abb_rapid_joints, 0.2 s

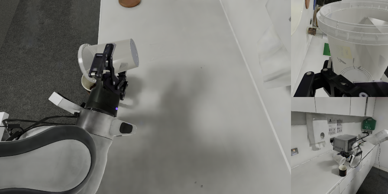R joints -14 32 21 -103 102 107 -62, 695 281 186, 28 95 11, -27 -3 96, 81. Camera 745 -30 546, 3 45 -89, 100 -7 0
MoveAbsJ [-13.7,32.0,20.8,-103.5,101.6,107.2,-62.4], vmax, fine, tool0;
g_MoveTo 80.5;

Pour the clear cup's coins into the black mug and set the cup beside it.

MoveAbsJ [-11.3,32.3,19.7,-100.2,98.2,113.0,-45.0], vmax, fine, tool0;
g_MoveTo 40.0;
